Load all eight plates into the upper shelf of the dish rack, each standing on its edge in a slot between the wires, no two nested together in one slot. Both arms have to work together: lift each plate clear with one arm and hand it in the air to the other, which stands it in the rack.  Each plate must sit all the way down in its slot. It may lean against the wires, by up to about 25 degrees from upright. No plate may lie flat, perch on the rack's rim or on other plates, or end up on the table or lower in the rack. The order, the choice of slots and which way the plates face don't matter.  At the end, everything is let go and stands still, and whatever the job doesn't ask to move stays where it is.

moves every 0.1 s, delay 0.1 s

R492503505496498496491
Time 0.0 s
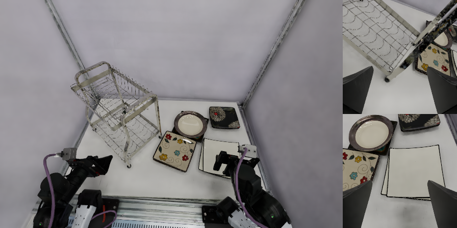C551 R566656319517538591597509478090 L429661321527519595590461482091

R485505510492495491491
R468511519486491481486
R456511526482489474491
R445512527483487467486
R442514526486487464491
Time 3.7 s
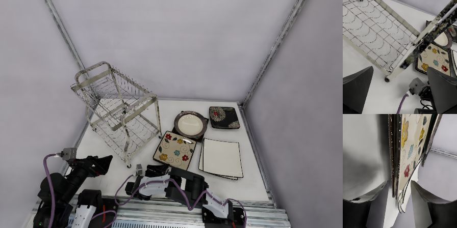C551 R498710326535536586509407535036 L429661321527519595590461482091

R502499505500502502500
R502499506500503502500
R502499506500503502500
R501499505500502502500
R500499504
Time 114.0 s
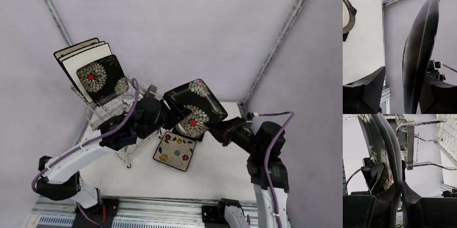C551 R536611332434519573508598482006 L521610340563528572551415489027

L504488506503501497461
L501497507502499500485
L501498507502499501486
L501499507502499501486
L500499506
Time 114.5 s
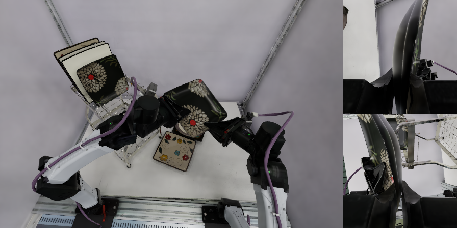C551 R536610332434518573507598481006 L522608340565526571549413488015

L499500505
R506501495500500498530 L498485503504498499490
R512501490499500497530 L497470502506498497490
R521501482499499498526 L488466509508498497490
R528506477495499499500 L476455515510498493490
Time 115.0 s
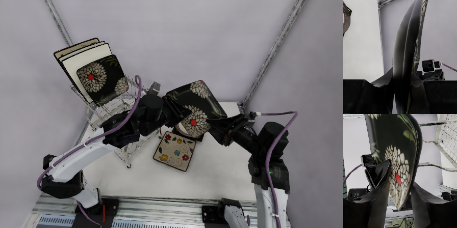C551 R540608331436517575510599487035 L524609341564529571553416486015

R530522495491500501500 L454448525513497493490
R529538516488499503500 L441438531517498493490
R522558539484499505500 L434422527522500489490
R524573558481501506500 L432407518527503487490
R523581565481505505500 L429398507531505487490
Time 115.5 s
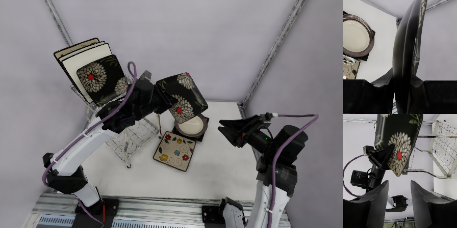C551 R552617338439519577513598486036 L502611365552532579568428485015

R520581563484507502500 L428393500535506488490
R515583558486509500500 L428396496538506491490
R512583553488511498500 L430401494541506495490
R508588548488512498500 L432410491542506500490
R506593544487512498500 L434418488543506504490
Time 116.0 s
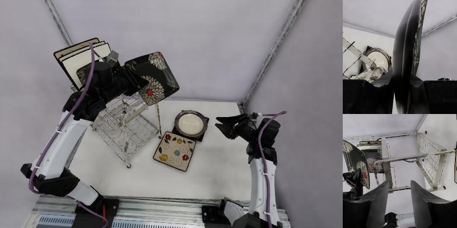C551 R557641357444526579514597478036 L473599376547519586574437474015

R503598537487513498500 L435424482544506510490
R501599531487514498500 L436427477545506514490
R498601520488514497500 L437428468546505519490
R496600512488515497500 L440428462548505523490
R495598502489515496500 L449431456546505526490
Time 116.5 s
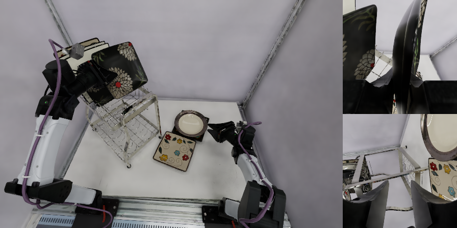C551 R556674368453535581516594469036 L438596383539507592587463467015

R494596495489515495500 L459434453544505528490
R494578499489512496500 L478441460538507523490
R495562505489509497500 L492450469532509518490
R497541511490506499500 L506455476526510511490
R498533510490504500500 L512460479522510507490
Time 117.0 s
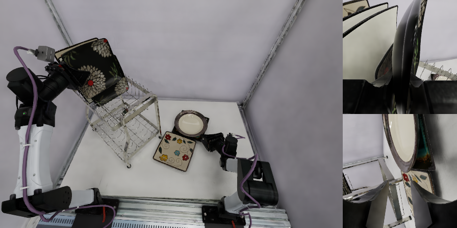C551 R551699369462543582518590461036 L418591380537495593592491463015

R498526508490503501500 L515460479520508505490
R498523504490503501500 L515460479519507504490
R499523498489503501500 L515460479517506503490
R499524494488503501500 L514461479517505502490
R500524493488503501500 L513463479516504502490
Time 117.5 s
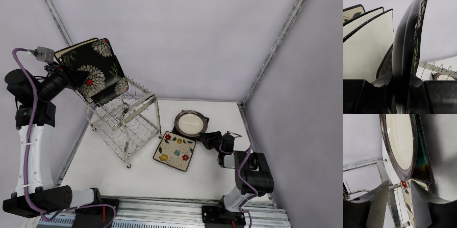C551 R551699373462542582518591462036 L419590380542492591590494458015

R500524493488503501500 L512463479516504502490
R500524493488503501500 L512464479515503502490
R500524493488503501500 L511466481513503501490
R500523492489502501500 L508471485512502501490
R501520492490502501500 L505480493508501500490
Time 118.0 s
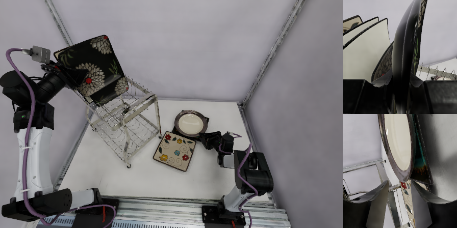C551 R551701373463544582517590459036 L422583375544484588589500455015

R501516493492501501500 L501490501504500500490
R500512494494501501500 L499499506
R500508495496500501500 L497504508
R500505496 L496504508
R499502497 L496504507
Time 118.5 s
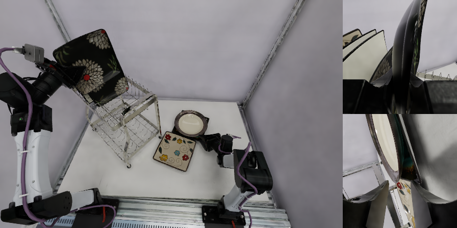C551 R551705372464549579516587453036 L422579374545479587589503454015

R499501498 L497503506
R499501498 L498501503
R499501498 L498499500
R500501498 L499497498
L500498498
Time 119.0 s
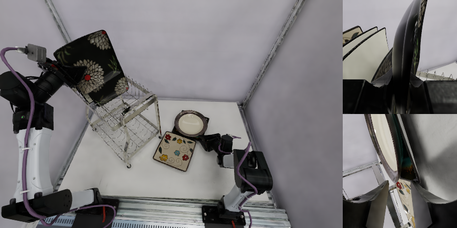C551 R551705372464549579516587453036 L422581376544481587589501455015

L500498498
L500499498
hold
hold
R500498501
